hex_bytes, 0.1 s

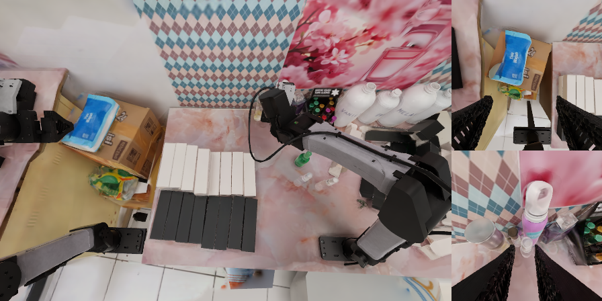R 167 564 393, 14 58 80, 99 -1 -17, 31. L -441 391 221, 1 87 49, 100 0 -2, 94. Camera 705, -2 93 36, 100 2 0

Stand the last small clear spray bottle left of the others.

7CF80885980280A7FDAC1800800800800800800000
